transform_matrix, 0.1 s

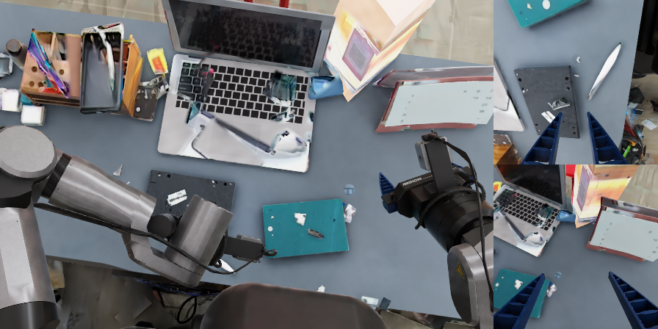R 380 -234 226, 57 25 -78, 45 -89 4, 86. L 238 118 83, 15 5 -99, -99 8 -15, 33. Camera 143 12 1163, 22 3 -98, 14 -99 0
right matrix: 0.685 0.450 0.573 0.380 0.374 -0.892 0.254 -0.234 0.625 0.040 -0.779 0.226; gripper: 0.086
left matrix: -0.069 -0.986 0.150 0.238 -0.996 0.077 0.047 0.118 -0.058 -0.146 -0.988 0.083; gripper: 0.033

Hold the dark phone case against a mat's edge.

right matrix: 0.705 0.559 0.436 0.349 0.496 -0.828 0.261 -0.182 0.507 0.032 -0.862 0.205; gripper: 0.062
left matrix: 0.269 -0.934 0.237 0.282 -0.960 -0.279 -0.012 0.167 0.078 -0.224 -0.971 0.108; gripper: 0.055
